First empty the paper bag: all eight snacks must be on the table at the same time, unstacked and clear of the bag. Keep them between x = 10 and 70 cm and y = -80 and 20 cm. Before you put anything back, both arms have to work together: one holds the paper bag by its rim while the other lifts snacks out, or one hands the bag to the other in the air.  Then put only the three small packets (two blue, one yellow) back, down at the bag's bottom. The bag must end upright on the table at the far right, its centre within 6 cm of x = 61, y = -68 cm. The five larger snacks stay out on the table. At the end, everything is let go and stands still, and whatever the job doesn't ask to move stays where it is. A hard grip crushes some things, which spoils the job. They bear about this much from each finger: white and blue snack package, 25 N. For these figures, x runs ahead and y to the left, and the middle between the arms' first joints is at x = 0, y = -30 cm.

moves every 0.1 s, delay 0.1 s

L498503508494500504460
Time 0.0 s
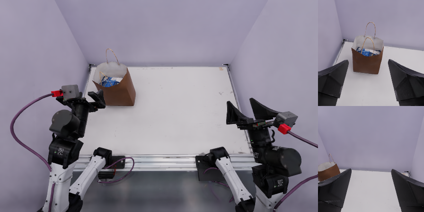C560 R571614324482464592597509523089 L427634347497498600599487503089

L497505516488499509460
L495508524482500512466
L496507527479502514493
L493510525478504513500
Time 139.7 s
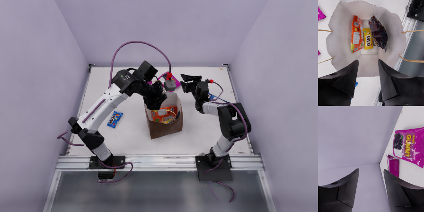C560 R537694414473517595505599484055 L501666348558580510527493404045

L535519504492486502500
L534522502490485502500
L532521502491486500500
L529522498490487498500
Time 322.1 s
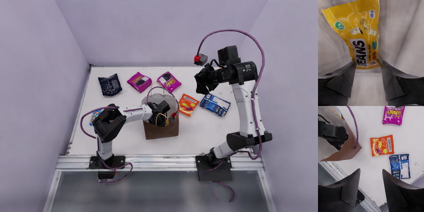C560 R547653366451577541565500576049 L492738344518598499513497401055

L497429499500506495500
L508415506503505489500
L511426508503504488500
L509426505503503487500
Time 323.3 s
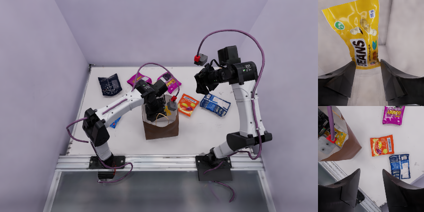C560 R547653366451577541565500576049 L492696348528596501513498401055

L493424489503496477500
L493416490504493473500
L496425492505494475500
L496424489506493474500
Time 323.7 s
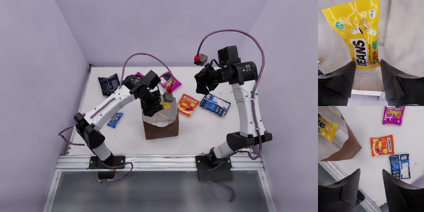C560 R547653366451577541565500576049 L490682349540591506519498402055

L495425487506493473500
L494419489507491470500
L496430490507493474500
L499443489506497480500
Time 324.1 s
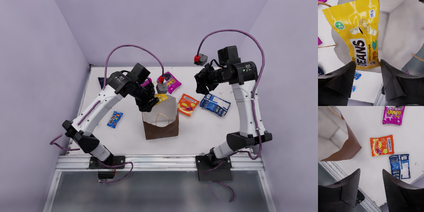C560 R547653366451577541565500576049 L488668349553583514529498404055

L504458489505501485500
L506467492504502488500
L504472492504502490500
L504472493504502490500
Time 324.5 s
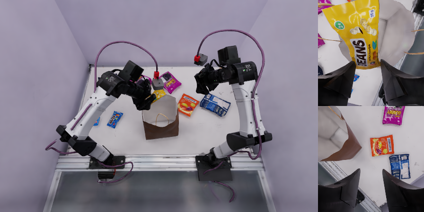C560 R547653366451577541565500576049 L487662348559579517532497405055

L503475493504502491500
L501480494504502493500
L499487496503501495500
L499492499502500497500
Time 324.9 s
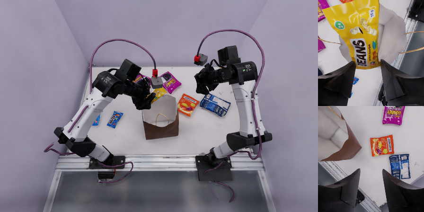C560 R547653366451577541565500576049 L488657347564574518530497405055

L500498502
L502501504
L502503504
L501503503
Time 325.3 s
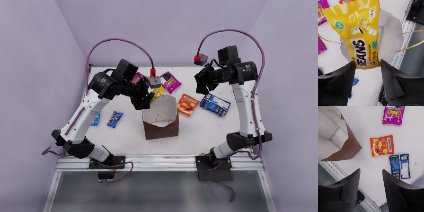C560 R547653366451577541565500576049 L488655346566573519529497404055

L501503503
L501504502
L500504502
L500504502
L500504501
L500504502
L500504501
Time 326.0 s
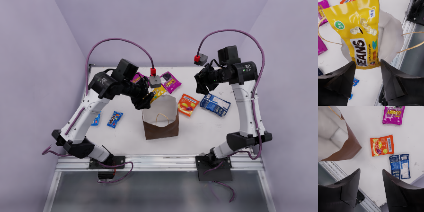C560 R547653366451577541565500576049 L488655346567572519530498404055

L499503501
hold
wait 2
L485499505500496502500
L471496509501492502500
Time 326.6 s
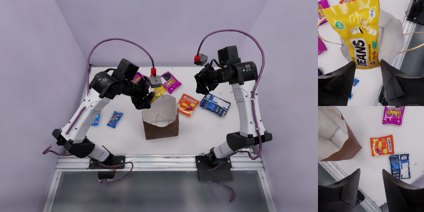C560 R547653366451577541565500576049 L488655347566572519530497405055

L458493513500489503500
L464492506501491503500
L463492504501492503500
L463493505501492504500
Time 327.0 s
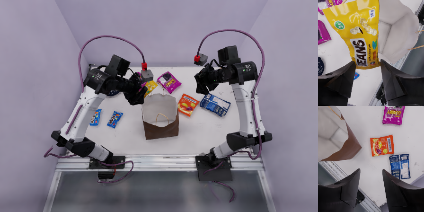C560 R547653366451577541565500576049 L479656353561575526543496410055

L457494508501490504500
L460504513499488506500
L469515515496488508500
L478521514495490508500
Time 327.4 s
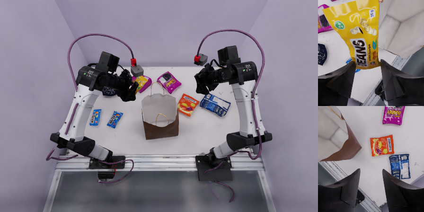C560 R547653366451577541565500576049 L467656359555577533555496417055

L484533517491490509500
L488542520489489510500
L491544524489487510500
L494531518493490507500
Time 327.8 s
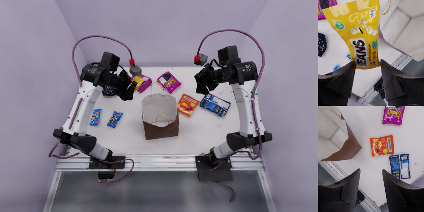C560 R547653366451577541565500576049 L463666363545584531563494423055

L494529517495490506500
L495530517495490506500
L495538518494488507500
L496533516494490506500
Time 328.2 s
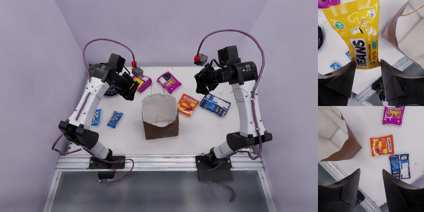C560 R547653366451577541565500576049 L461676368537588529570493429055

L496536515495490506500
L496536514496490506500
L496541514496489506500
L496534512496491505500
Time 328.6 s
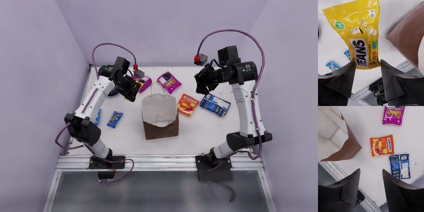C560 R547653366451577541565500576049 L460687373529592526577493436055

L497536512496492505500
L497536511497492505500
L497542510497491505500
L497535507497492505500
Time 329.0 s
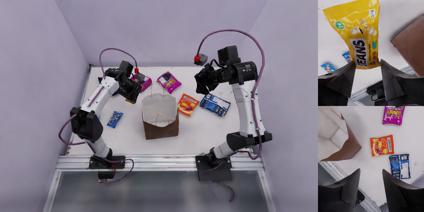C560 R547653366451577541565500576049 L460698376524594523582494443055

L498537507498492505500
L498537508498492504500
L498543508498492505500
L498536506498493504500
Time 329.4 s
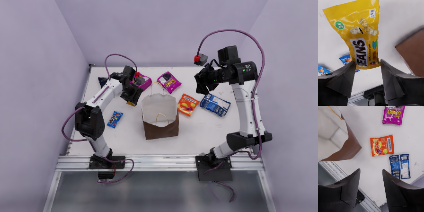C560 R547653366451577541565500576049 L459710378518596522586495449055

L499538506498493505500
L499537506499493504500
L499534505499494504500
L498538502498496504500
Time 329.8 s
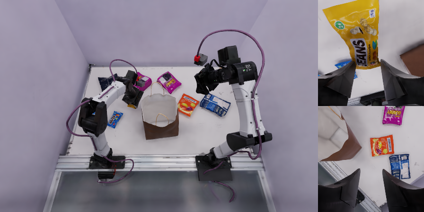C560 R547653366451577541565500576049 L458722380514597521589497455055

L499537501499497503500
L500538501
L500540500
L500528500500499502526
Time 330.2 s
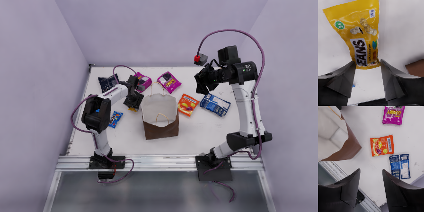C560 R547653366451577541565500576049 L458733380512597519591497458055

L500516500501500501526
L500504501501500501520
hold
L499500496
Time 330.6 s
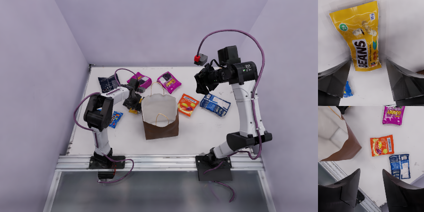C560 R547653366451577541565500576049 L458739381512597521591498459080

L499501494
L498501495
L498482494
L498464494
L498446494
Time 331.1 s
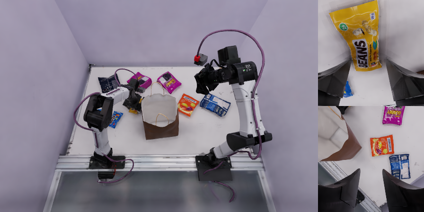C560 R547653366451577541565500576049 L458739380511598519591498459080

L500429500
L491436493506500498505
L479453479508499497505
L470473468507499497500
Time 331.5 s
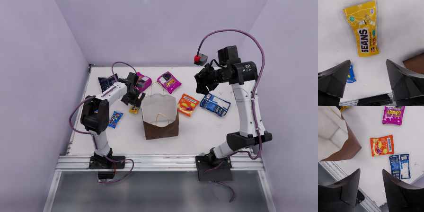C560 R547653366451577541565500576049 L457724380512597522591498459082

L464484465507499497500
L465486473510500496500
L471486479512501495500
L473485479513502494500
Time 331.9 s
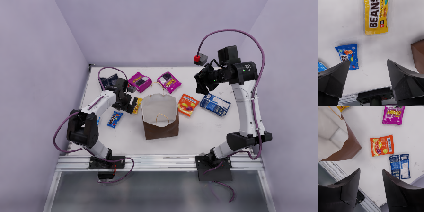C560 R547653366451577541565500576049 L446720367511596526593499464084

L474484480514503494500
L475486480513504494500
L474487479513504495500
L475487479512505495500
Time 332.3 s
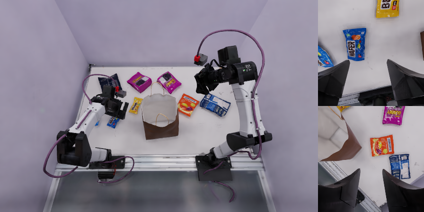C560 R547653366451577541565500576049 L436717359514592537594499467084

L477489479511505495500
L486491486508506496500
L490494486506507496500
L494496486504508496500
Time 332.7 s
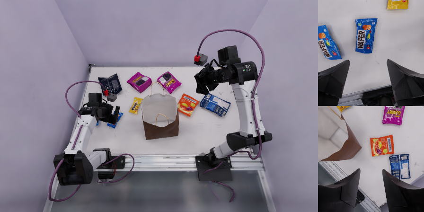C560 R547653366451577541565500576049 L427713353515587548595500469084

L493498485504506496500
L494496486504506497500
L497496489504507497500
L499497491503507497500
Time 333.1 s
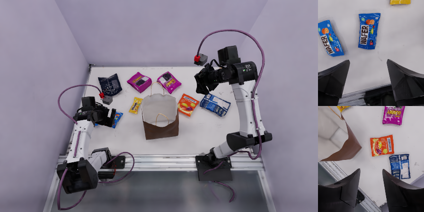C560 R547653366451577541565500576049 L423712349517584551595500469084

L500498492502506497500
L501498492502506497500
L500498492503506497500
L500498493503505497500
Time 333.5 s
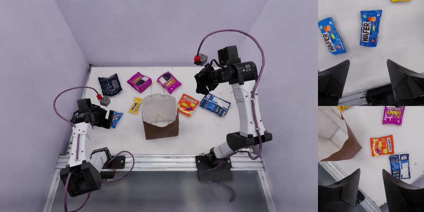C560 R547653366451577541565500576049 L421712347518583552595500469084

L503499495502505497500
L506498498501506497500
L507499499501506497500
L506499499501505497500
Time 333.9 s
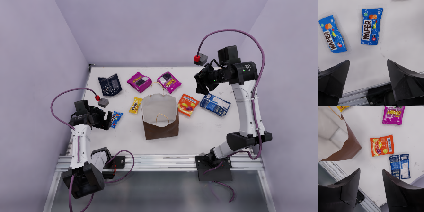C560 R547653366451577541565500576049 L420711346518583553595500468084

L506499500501504498500
L505499500501504498500
L503499500501503499500
L502499500
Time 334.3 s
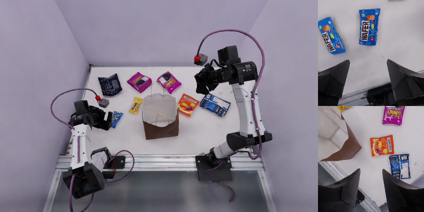C560 R547653366451577541565500576049 L421711345521582553594498465084

hold
hold
hold
hold
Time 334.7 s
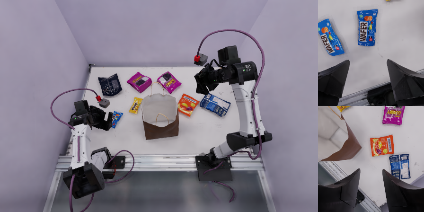C560 R547653366451577541565500576049 L421711345523582553593498463084

L501512509500501500500
L504524518500502500500
L506535526500504500500
L505528525501503500500
L503526529503502501500
L502522532506502502500
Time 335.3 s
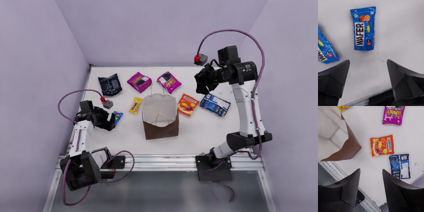C560 R547653366451577541565500576049 L423721348527584548591494460084

L503524533506502502500
L502518525504501502500
L500515521505499502500
L499512518506498502500
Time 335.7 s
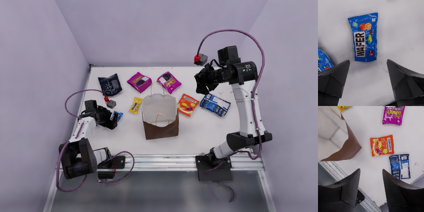C560 R547653366451577541565500576049 L424729354529583547590494456084

L500515515504498502500
L501513511
L500510510502498502500
L499508510503498502500
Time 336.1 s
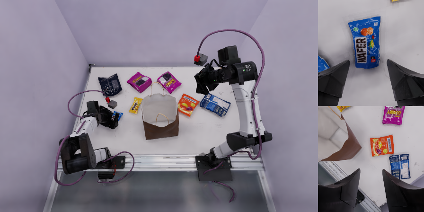C560 R547653366451577541565500576049 L424733356529582549589495455084

L499510508502498502500
L499511506501498502500
L500510506501498502500
L500510507501497502500
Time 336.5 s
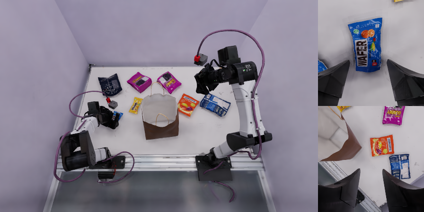C560 R547653366451577541565500576049 L425736357529582550589496455084

L499508507501497502500
L499506506501497502500
L498503505501497502500
L499501504501498502495
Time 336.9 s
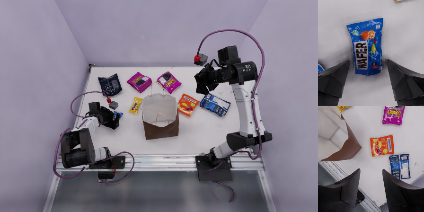C560 R547653366451577541565500576049 L425737358529582550589496455084

L499501503501498501495
L499502503501498501495
L499502503501498501490
L499501502500498501495
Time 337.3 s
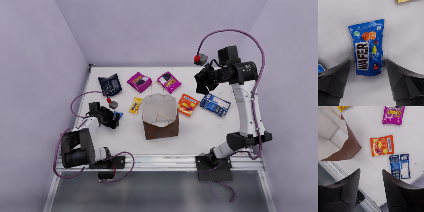C560 R547653366451577541565500576049 L425738358528581551590497456078

L499501501500499501490
L499500501500499500490
L500500500500500500495
L500500500500500500490
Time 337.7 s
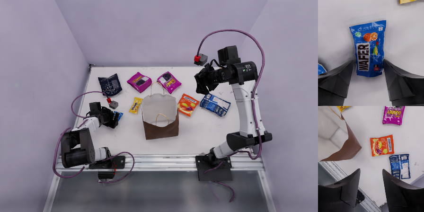C560 R547653366451577541565500576049 L424738359526582551590498457066

L500500500500500500490
L500500500500500500495
L500500500500500500490
L500500500500500500495
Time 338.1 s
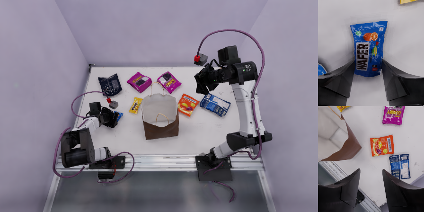C560 R547653366451577541565500576049 L424738359526582552590498457058

L500500500500500500495
L501500500500500500495
L500500500500500500505
hold
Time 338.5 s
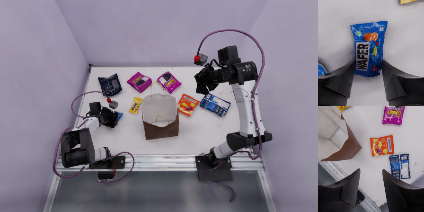C560 R547653366451577541565500576049 L424738359526582551590498457057

hold
L500485500
L500471500
L502457500500502500500
L503446503
L507439502501506499500
L512438495499509499500
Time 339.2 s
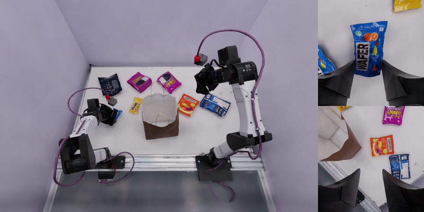C560 R547653366451577541565500576049 L424728360526581553590499457057

L516434491498512498500
L521428489498516498500
L524425487499518497500
L526424485499519497500
